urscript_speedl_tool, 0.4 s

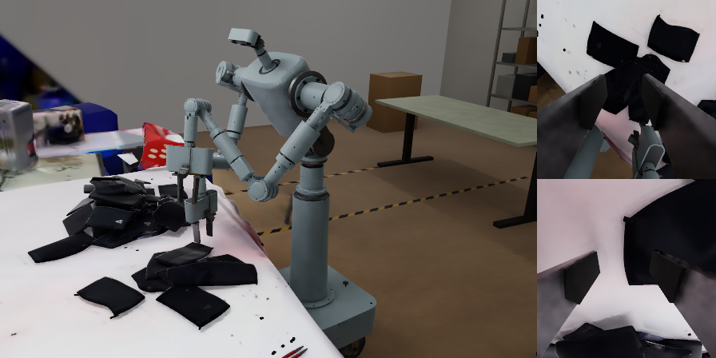R -261 866 1702, 0 100 0, -58 0 -82, 64. L -269 601 1450, -7 97 -23, -96 0 27, 44. Base. Head 0 66. Camera 912, 0 34 94, 100 0 0

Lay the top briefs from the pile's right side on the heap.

speedl(in_tool([0.009, 0.010, 0.024, -0.02, 0.01, -0.07]), a=5) # right
rq_move(126) # right
speedl(in_tool([0.000, 0.000, 0.000, 0.00, 0.00, 0.00]), a=5) # left
rq_move(127) # left
set_base([0.000, 0.000, 0.000])
set_head([0.00, 0.00])
